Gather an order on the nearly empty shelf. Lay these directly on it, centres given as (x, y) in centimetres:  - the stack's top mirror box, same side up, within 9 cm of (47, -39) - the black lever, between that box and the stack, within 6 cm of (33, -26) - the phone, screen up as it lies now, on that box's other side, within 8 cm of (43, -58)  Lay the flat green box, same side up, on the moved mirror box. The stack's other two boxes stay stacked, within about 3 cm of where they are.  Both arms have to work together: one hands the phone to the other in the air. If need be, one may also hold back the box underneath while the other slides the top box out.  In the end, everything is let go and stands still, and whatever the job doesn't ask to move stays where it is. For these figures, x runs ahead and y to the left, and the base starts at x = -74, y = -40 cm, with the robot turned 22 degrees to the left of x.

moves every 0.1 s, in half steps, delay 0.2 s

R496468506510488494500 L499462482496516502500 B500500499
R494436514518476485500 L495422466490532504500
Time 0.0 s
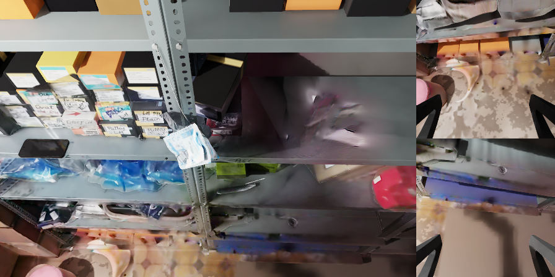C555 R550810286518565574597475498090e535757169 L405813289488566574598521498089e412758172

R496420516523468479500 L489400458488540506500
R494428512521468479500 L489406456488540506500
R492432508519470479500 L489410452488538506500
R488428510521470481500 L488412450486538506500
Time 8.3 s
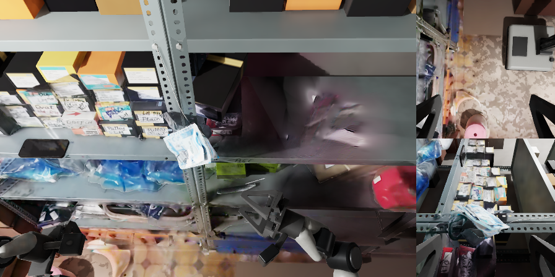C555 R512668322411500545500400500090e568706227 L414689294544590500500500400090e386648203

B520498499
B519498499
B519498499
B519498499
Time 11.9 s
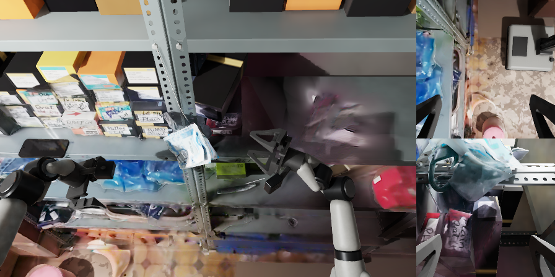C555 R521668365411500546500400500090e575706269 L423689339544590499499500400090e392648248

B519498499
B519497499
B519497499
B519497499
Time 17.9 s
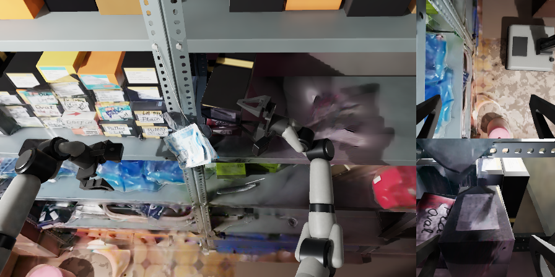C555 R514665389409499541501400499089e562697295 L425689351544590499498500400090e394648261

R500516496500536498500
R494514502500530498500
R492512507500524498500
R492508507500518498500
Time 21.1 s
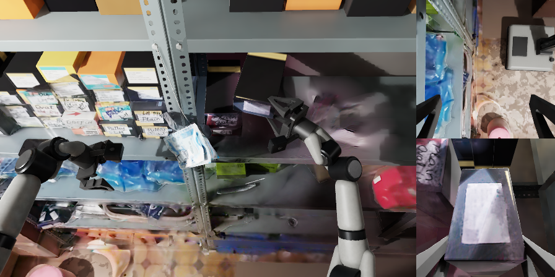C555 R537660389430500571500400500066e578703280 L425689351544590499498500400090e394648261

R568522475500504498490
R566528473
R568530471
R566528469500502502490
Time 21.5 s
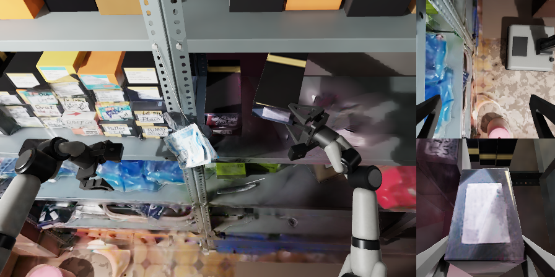C555 R551664386432501573500400501066e582704275 L425689351544590499498500400090e394648261

R564528470502504502490
R541516479
R541516477
R550518471502500502490
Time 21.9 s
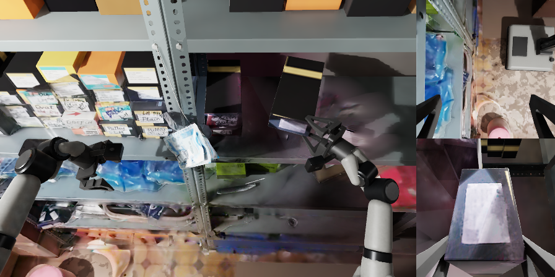C555 R563672381433501575500400501066e585706269 L425689351544590499498500400090e394648261

R566522467502504502490
R545516479
R539516477
R546514471504500502490
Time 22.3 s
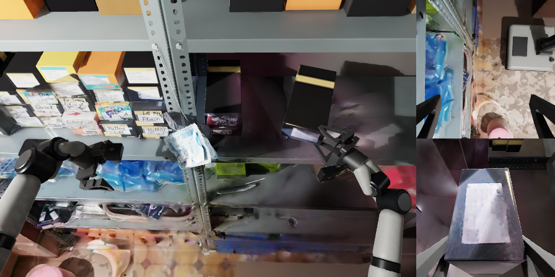C555 R572678377435502576500400502066e587708266 L425689351544590499498500400090e394648261

R566520467
R543512479
R539516479502502500490
R538516475
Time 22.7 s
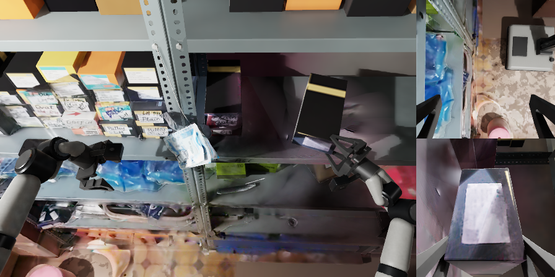C555 R581684373435501576500400502066e588708263 L425689351544590499498500400090e394648261

R547522477
R529514486
R511512491502502500490
R502512494
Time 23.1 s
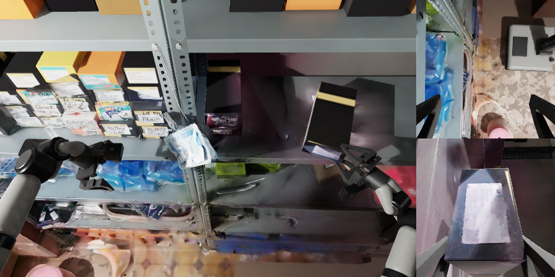C555 R589690369436502577500400502066e588709263 L425689351544590499498500400090e394648261

R506518496
R504518496
R506506496
R504500496
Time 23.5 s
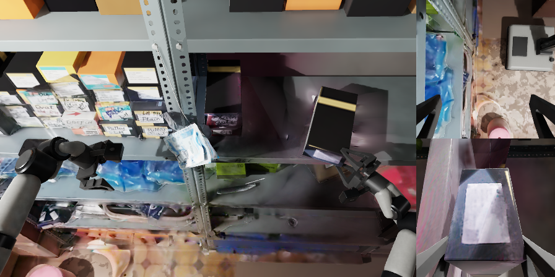C555 R590694368437502578499400502066e588711262 L425689351544590499498500400090e394648261

R504500496
R502502496
R502498496
R502500496
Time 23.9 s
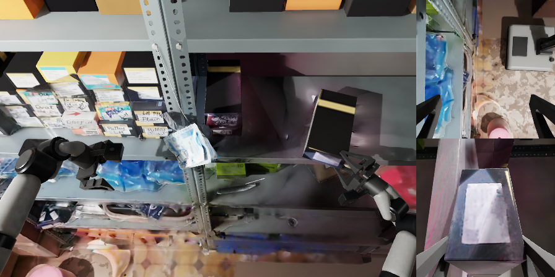C555 R591697368437501578500400502066e587712263 L425689351544590499498500400090e394648261

R502502498
R502502498502500500525
R502500498502498500525
R502498496502498500523
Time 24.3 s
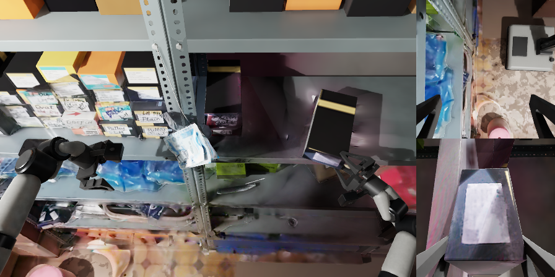C555 R591697368437501578500400501067e587713263 L425689351544590499498500400090e394648261

R502496498500500500505
hold
hold
hold
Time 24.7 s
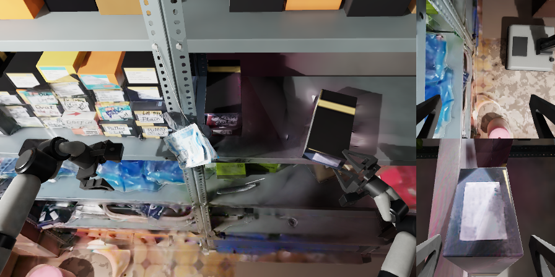C555 R591697368437500577500400500089e586713264 L425689351544590499498500400090e394648261

hold
hold
hold
hold
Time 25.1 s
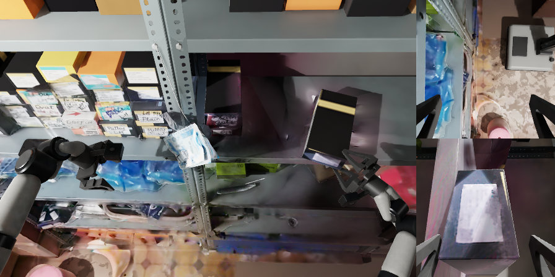C555 R591697368436499577500400499089e587713263 L425689351544590499498500400090e394648261

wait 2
R514504475
R531506450500502500500
R536508441
R495520450500506498500
R457530459500512498500
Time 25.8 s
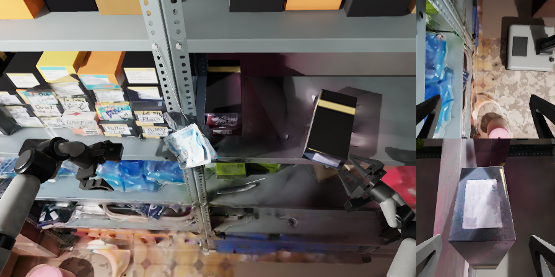C555 R595697362438499578501400500089e588715258 L425689351544590499498500400090e394648261

R448544465498510500500
R450562475494510504500
R449554481498512504500
R437548482500510500500
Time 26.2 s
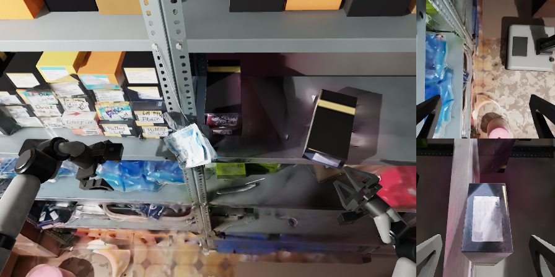C555 R589700355443500582499400499089e587725244 L425689351544590499498500400090e394648261

R465534488500506500500
R470538498500504500500
R464542506502506500500
R446548506504504500500
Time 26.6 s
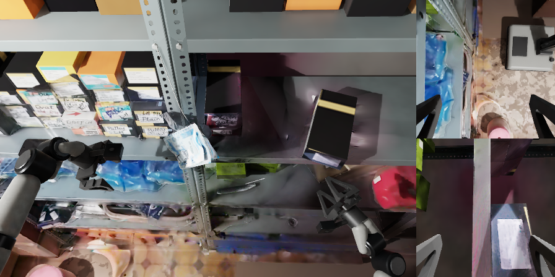C555 R579709352448501585500400501089e581737236 L425689351544590499498500400090e394648261

R466538504
R470536506502502502494
R463542513502504502494
R449552513
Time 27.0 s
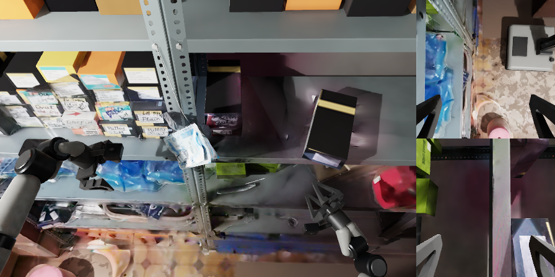C555 R572718353450501587499400501088e576743234 L425689351544590499498500400090e394648261

R468538508
R471534510
R461542513504502500500
R449552513
